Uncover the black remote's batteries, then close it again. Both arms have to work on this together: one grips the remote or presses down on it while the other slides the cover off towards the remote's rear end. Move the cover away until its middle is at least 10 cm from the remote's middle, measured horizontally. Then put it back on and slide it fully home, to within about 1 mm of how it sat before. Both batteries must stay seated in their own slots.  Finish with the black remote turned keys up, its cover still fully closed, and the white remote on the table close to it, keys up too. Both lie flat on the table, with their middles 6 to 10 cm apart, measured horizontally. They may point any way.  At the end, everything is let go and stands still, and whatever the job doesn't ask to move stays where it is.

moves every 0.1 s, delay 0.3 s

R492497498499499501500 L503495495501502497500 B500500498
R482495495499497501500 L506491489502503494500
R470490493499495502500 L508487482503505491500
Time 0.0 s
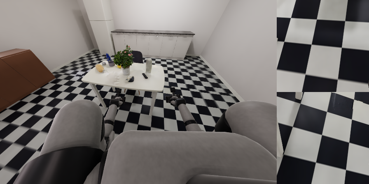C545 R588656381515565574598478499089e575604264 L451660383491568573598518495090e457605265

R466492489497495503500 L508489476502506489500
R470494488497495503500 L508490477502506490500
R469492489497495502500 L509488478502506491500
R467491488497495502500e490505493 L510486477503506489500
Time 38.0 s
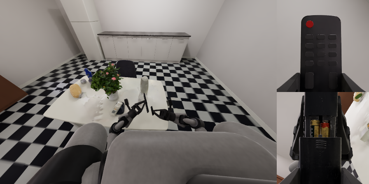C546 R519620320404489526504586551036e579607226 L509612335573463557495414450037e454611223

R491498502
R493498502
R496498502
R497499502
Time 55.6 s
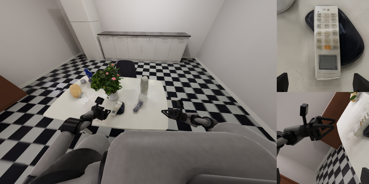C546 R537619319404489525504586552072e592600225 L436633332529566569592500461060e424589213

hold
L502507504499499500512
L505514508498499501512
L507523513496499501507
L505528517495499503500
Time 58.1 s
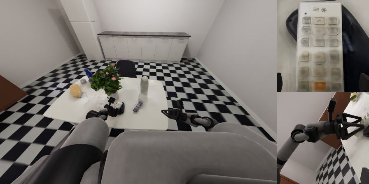C546 R537619319404489525504586552072e592600225 L445654346526572564593501462072e419592236

hold
hold
hold
hold
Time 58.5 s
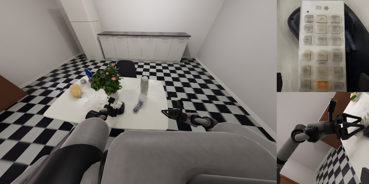C546 R537619319404489525504586552072e592600225 L444654346525573564593501462072e419592236

L500500500500500500460
L500500500499500500460
L500500500499500500460
L500499500500500500460
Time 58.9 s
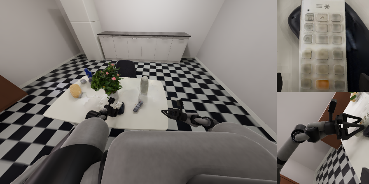C546 R537619319404489525504586552072e592600225 L444655346525573564593501463065e419592236

L500500499500500500460
L500500500500500500460
hold
hold
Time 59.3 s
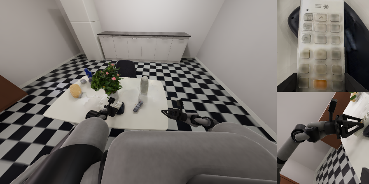C546 R537619319404489525504586552072e592600225 L444654346525573563593501463042e419592236

L500499499
L500497500
L506487500
L513478501500501500490
L526478502501503500490
L532483502501503500490
L536485502501503499490
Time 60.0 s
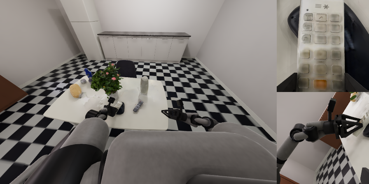C546 R537619319404489525504586552072e592600225 L446652346525574563593500463042e419592236

L536490502
L537493504502502500490
L539495503502503500490
L524493505
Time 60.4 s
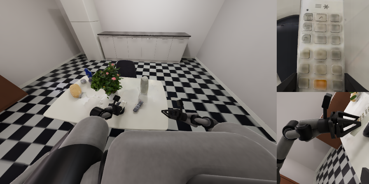C546 R537619319404489525504586552072e592600225 L459647345527574561591500459042e420593239

L524493505
L530495504502501500490
L541496502501503498490
L523495504
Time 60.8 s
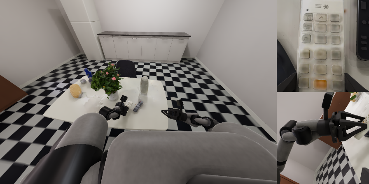C546 R537619319404489525504586552072e592600225 L470647345527574562590502457042e424596242

L522495506501501500490e519514505
L529498504e525517505
L543497501500502497490
L526496503
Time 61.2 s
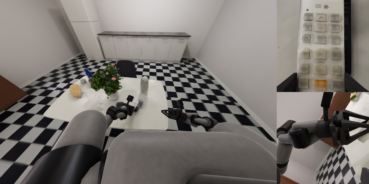C546 R537619319404489525504586552072e592600225 L482646344530573561589501454042e428600245

L521496505502501501490
L528498504501502501490e526513505
L540498501500503499490e534516504
L527496503
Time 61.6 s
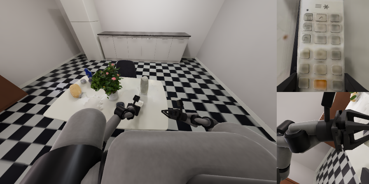C546 R537619319404489525504586552072e592600225 L494646345531573560588502453042e437605247

L523506500
L518511504501500500490
L521511501
L511509503e518507494
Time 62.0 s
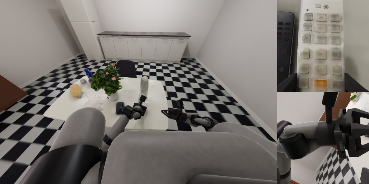C546 R537619319404489525504586552072e592600225 L505647344533574559587502450042e445609248

L503509505e516506491
L504512500
L502511499
L501507502
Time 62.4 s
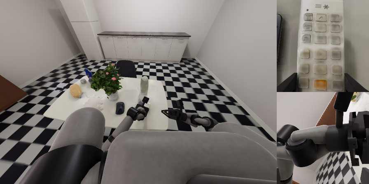C546 R537619319404489525504586552072e592600225 L510652345533573560586503449042e449610249

L501505503
L501505502e509503495
L501504503e510503494
L502505501
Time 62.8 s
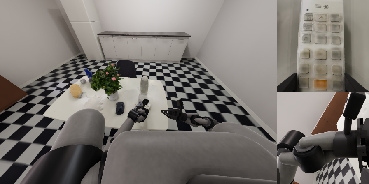C546 R537619319404489525504586552072e592600225 L511657344533574559586501449042e451611247

L502503501
L501502500
L501502500
L501502500
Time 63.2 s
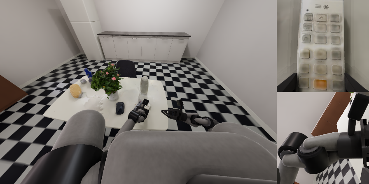C546 R537619319404489525504586552072e592600225 L511658345533573560586502450042e453612246

L501502500
L501502500
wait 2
L500502499
L500502499
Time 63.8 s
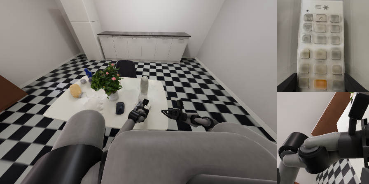C546 R537619319404489525504586552072e592600225 L511658345534573560586501450042e453612246

L499502499
hold
hold
hold
L500500499500501500519
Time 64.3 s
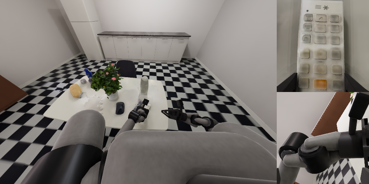C546 R537619319404489525504586552072e592600225 L511658345534572560586501450042e454612246

L500500499500501500519
L500496498500500500517
L498490498
L495479493
L491471489
L489460485
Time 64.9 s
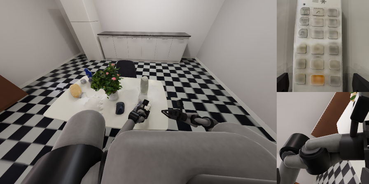C546 R537619319404489525504586552072e592600225 L511659344534573558586500449059e453612245

L487453482
L490456486
L492467490
L495482495
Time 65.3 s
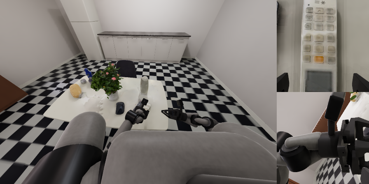C546 R537619319404489525504586552072e592600225 L508648338534574558586500449059e449611241

L494489503503501502500
L500492504
L500493503
L500494503
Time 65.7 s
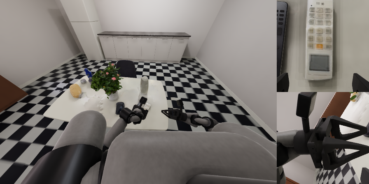C546 R537619319404489525504586552072e592600225 L505639334534574558586500449059e441607242

L500494502
L500494502
L500496501
L500498501
hold
